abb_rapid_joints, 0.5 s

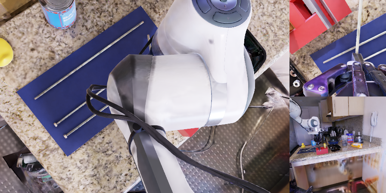R joints 5 8 0 -111 0 118 -3, 578 53 82, -5 -2 -100, -13 99 -1, 3. Camera 455 200 708, 10 -19 -98, -2 -98 19
MoveAbsJ [5.4,8.2,-0.1,-111.0,0.1,117.7,-2.8], vmax, fine, tool0;
g_MoveTo 2.7;

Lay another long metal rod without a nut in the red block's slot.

MoveAbsJ [2.1,0.5,-0.1,-120.6,1.4,121.6,-42.1], vmax, fine, tool0;
g_MoveTo 0.0;
